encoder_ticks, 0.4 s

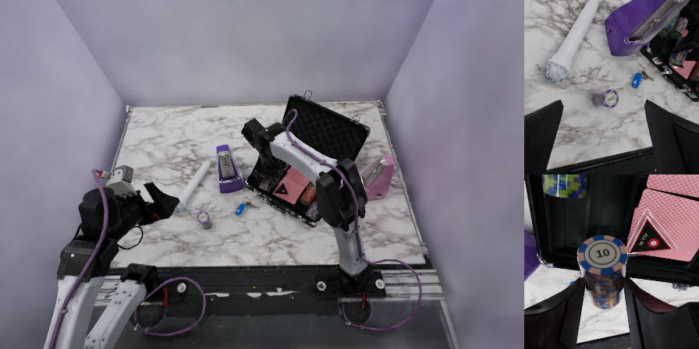R joints 36 118 102 -66 11 61, 330 -59 88, 19 -6 -98, -42 -91 -2, 39. L joints -8 29 43 -43 10 -26, 197 237 216, 82 -28 -50, -4 -89 45, 84. Camera -124 -47 905, 50 1 -86, -2 -100 -2
2459,3390,3204,1295,2168,2740,39,1961,2376,2541,1555,2162,1753,84

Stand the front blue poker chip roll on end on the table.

2611,3209,2943,1601,2357,2715,20,1961,2376,2541,1555,2162,1753,84
